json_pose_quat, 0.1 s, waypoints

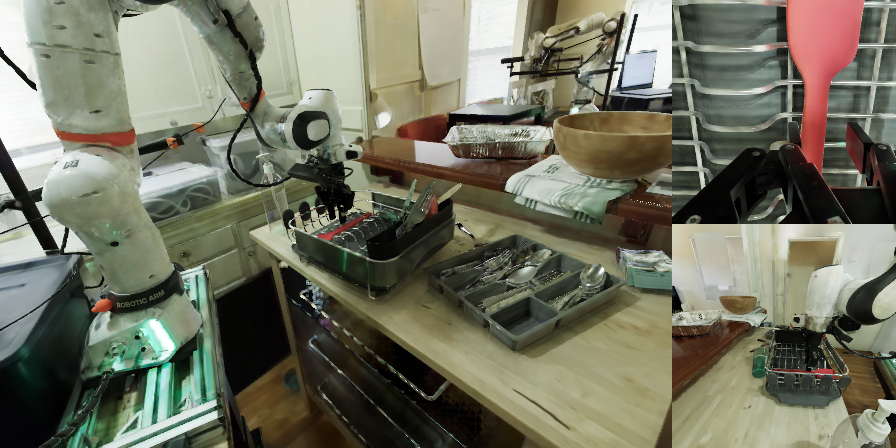R 470 171 100, 2 0 -100, -39 92 0, 36. Camera 178 -643 496, 30 85 -43, 92 -38 -11
{"arm": {"position": [0.470, 0.171, 0.100], "rotation": [0.008, -0.197, 0.980, 0.000], "gripper": 0.036}}

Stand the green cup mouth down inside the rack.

{"arm": {"position": [0.508, 0.174, 0.144], "rotation": [-0.002, -0.192, 0.981, -0.001], "gripper": 0.032}}
